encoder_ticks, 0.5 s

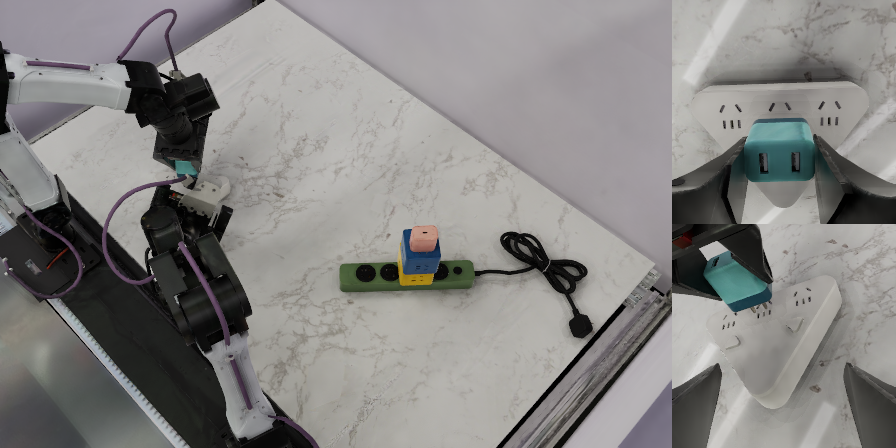R joints 73 112 48 49 33 30, 210 141 79, 75 62 -23, 53 -77 -37, 86. L joints -23 84 59 -52 -20 -59, 266 224 87, 31 23 -92, 62 -79 1, 42. Camera -149 -602 1175, 40 40 -83, 71 -70 0
2878,3323,2591,2603,2427,2385,86,1787,3008,2721,1452,1820,1377,42

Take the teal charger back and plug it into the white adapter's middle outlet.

2878,3323,2591,2603,2427,2385,86,1785,3014,2703,1473,1820,1376,0
